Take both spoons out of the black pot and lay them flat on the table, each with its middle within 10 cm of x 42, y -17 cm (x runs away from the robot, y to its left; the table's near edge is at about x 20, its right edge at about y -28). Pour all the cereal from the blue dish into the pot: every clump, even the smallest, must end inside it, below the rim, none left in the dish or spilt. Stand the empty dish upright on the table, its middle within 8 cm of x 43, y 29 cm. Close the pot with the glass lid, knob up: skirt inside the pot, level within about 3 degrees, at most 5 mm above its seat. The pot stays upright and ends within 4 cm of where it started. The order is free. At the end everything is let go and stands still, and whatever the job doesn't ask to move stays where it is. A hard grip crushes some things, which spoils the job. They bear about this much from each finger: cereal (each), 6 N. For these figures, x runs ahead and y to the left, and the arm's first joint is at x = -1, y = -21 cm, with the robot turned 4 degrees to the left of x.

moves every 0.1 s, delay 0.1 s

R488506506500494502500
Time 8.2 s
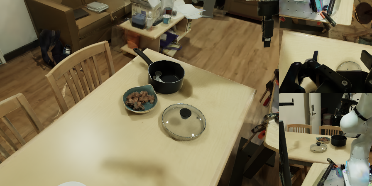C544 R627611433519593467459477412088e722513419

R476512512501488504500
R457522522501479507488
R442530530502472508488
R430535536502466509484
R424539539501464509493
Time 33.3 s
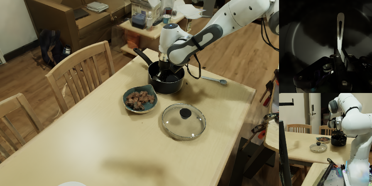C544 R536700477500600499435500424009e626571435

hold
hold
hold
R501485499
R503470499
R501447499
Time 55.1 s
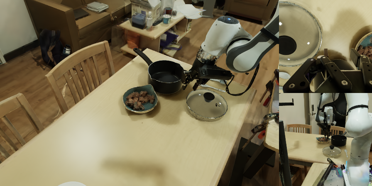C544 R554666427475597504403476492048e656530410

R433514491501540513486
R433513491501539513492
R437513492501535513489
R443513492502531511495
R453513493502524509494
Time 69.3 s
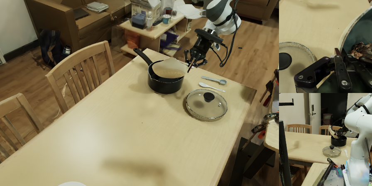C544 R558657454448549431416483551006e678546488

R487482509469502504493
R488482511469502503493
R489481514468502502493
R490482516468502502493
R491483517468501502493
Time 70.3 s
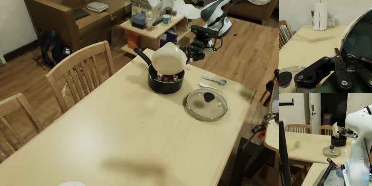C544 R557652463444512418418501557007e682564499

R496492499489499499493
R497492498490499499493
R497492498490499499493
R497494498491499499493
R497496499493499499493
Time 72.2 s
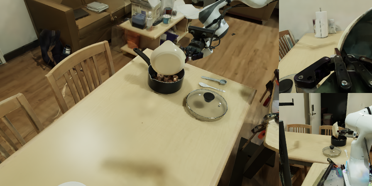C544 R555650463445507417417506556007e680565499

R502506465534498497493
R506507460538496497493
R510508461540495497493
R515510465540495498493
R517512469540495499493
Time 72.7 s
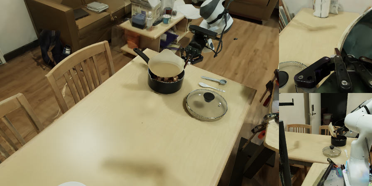C544 R553652450448541425415487551007e675549488

R519512475538494500493
R519512479535494500493
R518511481533493501493
R516511482533493502493
R514511474535491503493
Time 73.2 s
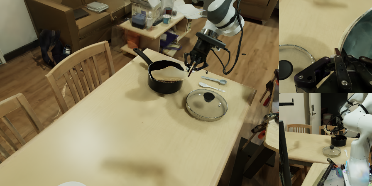C544 R557657439454568443412471537007e670535472

R512512466537489504493
R508512450537485505493
R505512439537482507493
R500513432535479508493
R497512431532480509493
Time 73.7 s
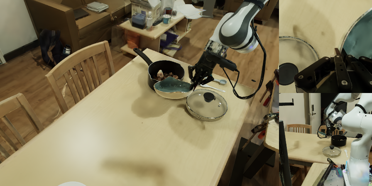C544 R560664418459585467409458506007e660530453

R495506452523486508493
R493510456520487508493
R491516459519487508493
R489530462516489507493
R488541460513491506493
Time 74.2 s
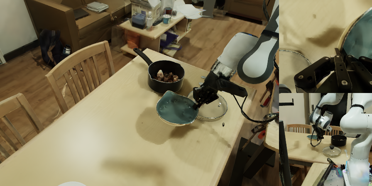C544 R561671396458589482414455476007e649534430

R489553467508494505493
R488562478506497504493
R488560488504499503493
R487553493503500503493
R488539495502500504493
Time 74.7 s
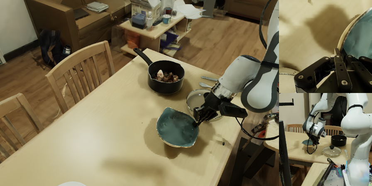C544 R561687388459590485415456472007e640543422

R489527495501499504493
R490519495501499504493
R492514496501499504493
R493513497501499504493
R495514497501499504493
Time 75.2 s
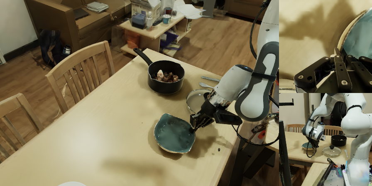C544 R559693387458590485415456472007e635550423

R496512498501499504493e491515500
R496510498501499504493e493513499
R497508498501499504529
R499507497501499503529
R501506495501499503528
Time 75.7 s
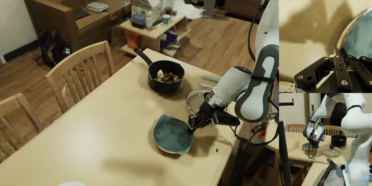C544 R557694388457589485416454472017e634552423

R503508495501499502519
R505510497501499501510
R507511499
R506510501
R504506502
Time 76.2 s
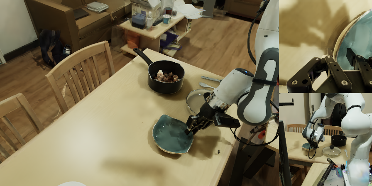C544 R557696386455588485417453471035e633553422

R502501502
R500498501
R499497500
R499497500
R499497500
R499497500
R499497500
R499497500
R500497500
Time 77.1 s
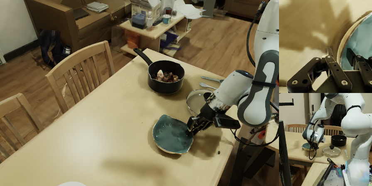C544 R558697387455588486417453470035e632554422

R500498500
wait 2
R502501500
R502501500
R502501500
R502501500
R502501500
hold
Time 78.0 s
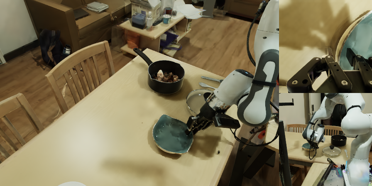C544 R557696387455588486417453471035e633554422

hold
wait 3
R509486502
R517474505
R521449507
R521429509
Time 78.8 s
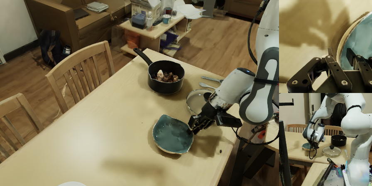C544 R560692387455588485417453471035e637548423

R525425522504491496509
R529428534507483493509
R532447551512473490517
R533464562515467489511
R533478563516463488519
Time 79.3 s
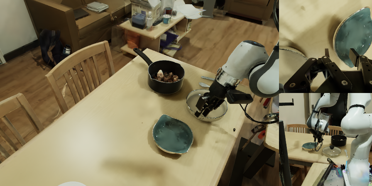C544 R569671400468593484421464451056e654528424

R532486561516461488511
R529490559515460488521
R525491557515460488512
R520491550513463489517
R514491545512466491510
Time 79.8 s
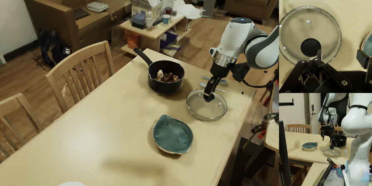C544 R583668424492599492447489416077e666520426

R506491533509473494511
R500492524507478496500
R493494514504484498500
R489495506502489500500
R486496503501492501500
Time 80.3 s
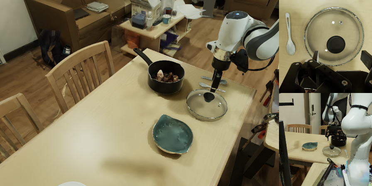C544 R589667434502600499466499406088e669519428

R485496502501494502500
R485496502501494502500
R484496502501495502500
R486497501501496502500
R490499501
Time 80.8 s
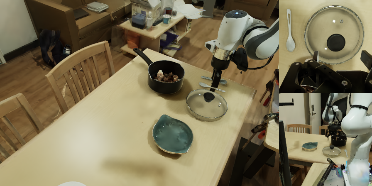C544 R586665434500600500470500405088e669519428

R495502500
R498504499
R499504499
R499504499
R499503499
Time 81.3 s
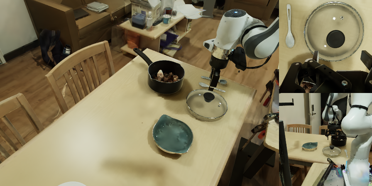C544 R585666434500600500471500404088e669519428

hold
hold
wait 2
R503510499
R507521498
R508531497
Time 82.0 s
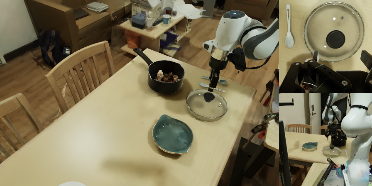C544 R585667434501600500472500404088e666521428

R509536497
R509535496
R506524497
R504519497
R502515497
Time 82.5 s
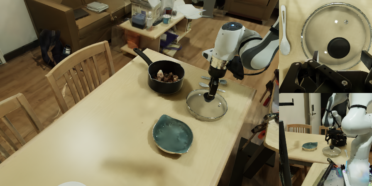C544 R588679434501600500472501404088e660524428

R501513497
R501512497
R501511497
R500511497
R499511497
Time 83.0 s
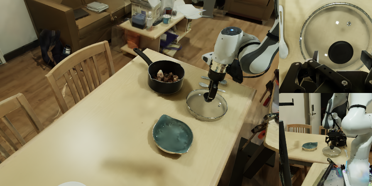C544 R588683434501600501472501404088e657527428

R499511496
R498508496
R498506496
R498503496
R498501496
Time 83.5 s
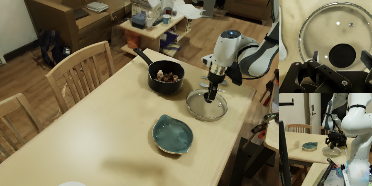C544 R588685434501600501472501404088e655528428

R498501496
R498500496499501501460
R499501497499501501460
R500501498499501501460
R500501499499502500460
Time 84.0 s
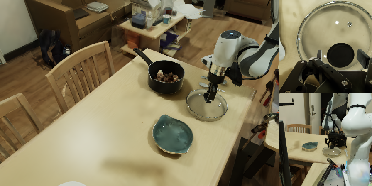C544 R588685433500600500472500404066e654528428

R501500500499501500460
R501500501499501500460
R502500501500501500460
R502500501500500500460
R502500501500500500460
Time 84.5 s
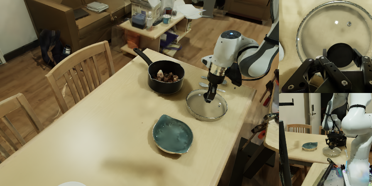C544 R587686433500600500471500404055e656527428

R502500501
R502500501
R502500501
R502500501
R502500501
R502500501
R502500501
R502500500
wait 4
R500485501
R499471503
R496446505
R494422506
R487403511
R482394516501499502490
R468408530502498505490
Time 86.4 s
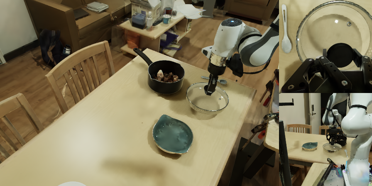C544 R584667436500600499469499405055e664522429

R456426543503498508490
R445454555504498509490
R438475561505498510490
R432488563506497510490
R425495562506497511490
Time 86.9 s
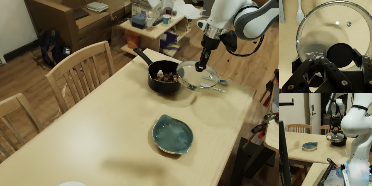C544 R568650453487599502468498405055e670519432

R424499559506497511490
R424499555505497510490
R431500547503497507490
R438500540502497505490
R448498530502497503490
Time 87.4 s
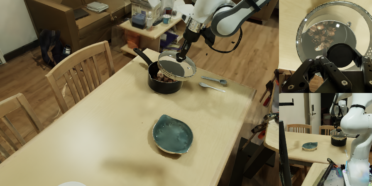C544 R548653473477597507467499405055e657527438

R457497521501497502490
R469494511501497501490
R478491504500496500490
R484489500500496500490
R487488498500497500490
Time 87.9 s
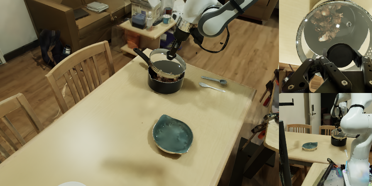C544 R541655479476597508468500405055e651533441

R489487498500497500490
R490488498500497500490
R491489499
R494493499
R497497499
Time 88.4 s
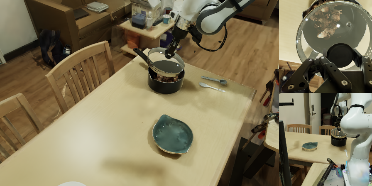C544 R538652479475597507470500405055e651533441

hold
hold
hold
hold
hold
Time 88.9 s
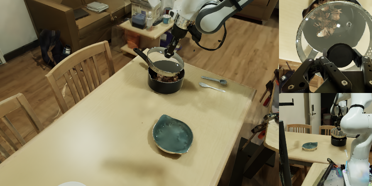C544 R538652479475597507470500405055e650533441

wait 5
R501505501
R501511501
R501517501
R501520501
R500522502
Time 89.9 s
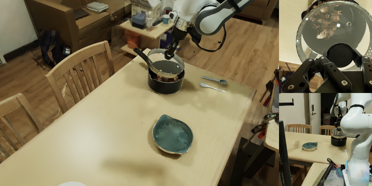C544 R538656478476597507470499405055e649534441

R500522501
R502519500500500499490
R504515500499500498490
R504512499499500495490
R503510499498500493490
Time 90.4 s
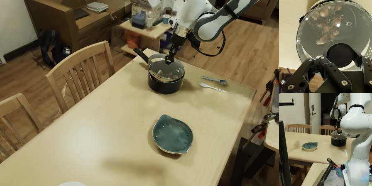C544 R540663478480598506470500405055e646538442

R501509500497500491490
R498509501497500490490
R497511501497500490490
R497513501497500489490
R497514502497500490490
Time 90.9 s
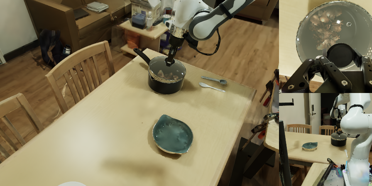C544 R540666478490600502470499405055e643541443

R497515502498500491490
R497513502498500493490
R497513503499500494490
R497512503499500494490
R498510503499500495490
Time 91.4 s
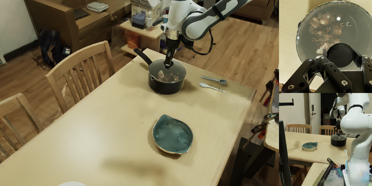C544 R539669478497600500470499404055e640546444

R498507503499500496490
R499505503
R500504503
R501504503
R501504502
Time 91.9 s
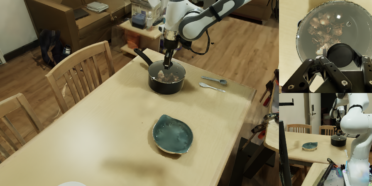C544 R539670478499600500470499404055e639548444

R501504502
R501504502
R501504502
R501504501
R501504501
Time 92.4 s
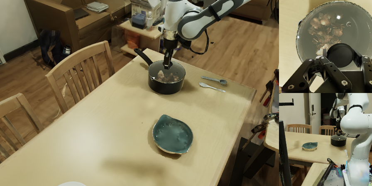C544 R539670478500600499470499404055e638548444

R501504501
R501504501
R501504501501501500532
R501504501500501500532
R501504501500501500532
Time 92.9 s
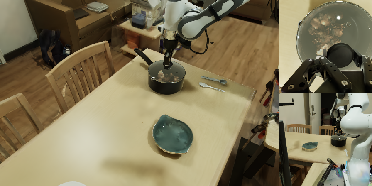C544 R539671478501600499471499404067e638549445

R500502501501501501525
R499499499501501501516
R498496498501500501507
R499496498
R500497499
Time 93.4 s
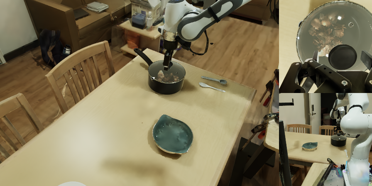C544 R539671479501600499471499404088e638549445

R501497499
R501498499
R502498499
R502498499
R502498499
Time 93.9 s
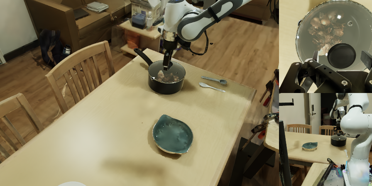C544 R538671478500600500470500404088e638549445

R502483500
R503468501
R506447499
R511432497
R516432495
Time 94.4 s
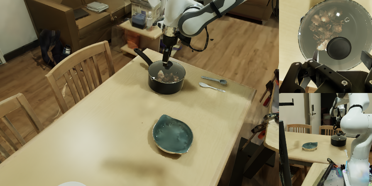C544 R537660479499600500470500404088e641545444

R520437494
R521455494
R520470495
R516486496
R513496497
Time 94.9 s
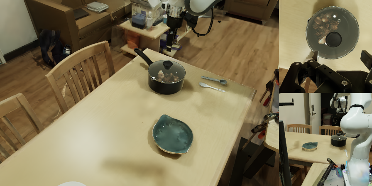C544 R540640478498600500470500405088e648536442

R511502497
R509503498
R508502498
R507501498
R506500498
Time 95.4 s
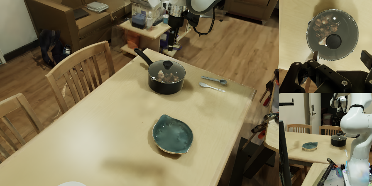C544 R541641477500600500470500405088e649535442

R505500499
R503499499
hold
hold
hold
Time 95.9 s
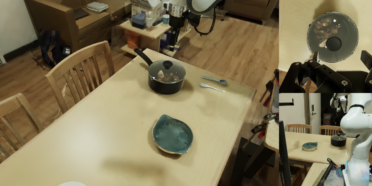C544 R543641477501600500470500405088e649534441

hold
hold
hold
hold
hold
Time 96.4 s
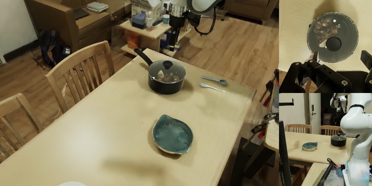C544 R543641477501600500470500405088e649534441

hold
hold
hold
hold
hold
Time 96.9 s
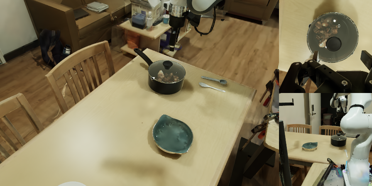C544 R543641477501600500470500405088e649534441

hold
hold
hold
hold
hold
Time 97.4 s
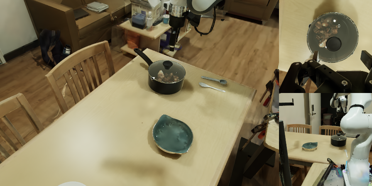C544 R543641477501600500470500405088e649534441

done
